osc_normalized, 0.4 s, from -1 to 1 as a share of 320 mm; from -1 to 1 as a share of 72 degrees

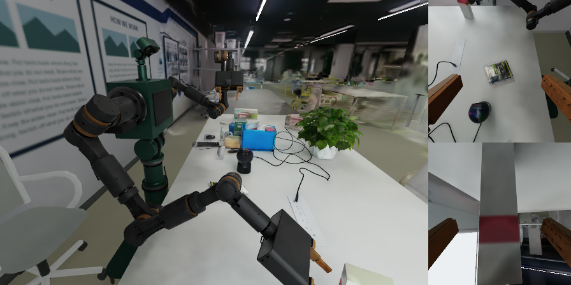R 631 -656 142, 77 -29 -58, 35 94 -1, 71. L 400 47 425, 0 -71 -71, -100 1 -1, 72. Camera 429 -985 567, -9 94 -34, 100 10 0

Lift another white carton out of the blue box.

[0.000, 0.002, 0.001, 0.000, 0.000, 0.000, -1.00, 0.021, 0.015, -0.011, 0.002, 0.005, 0.022, -0.99]
